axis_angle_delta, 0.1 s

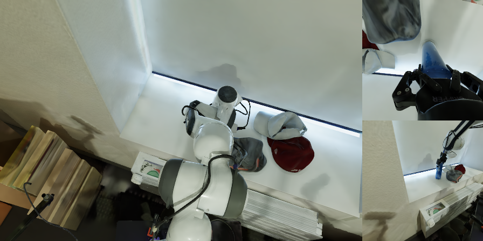R 638 -174 167, 25 -3 -97, 16 99 1, 77. Camera 35 1 1278, 46 0 -89, 2 -100 1

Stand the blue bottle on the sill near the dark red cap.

position: 1.1 -0.7 -0.2; rotation: -0.67 -0.45 -0.59 0.9; gripper: 3.6
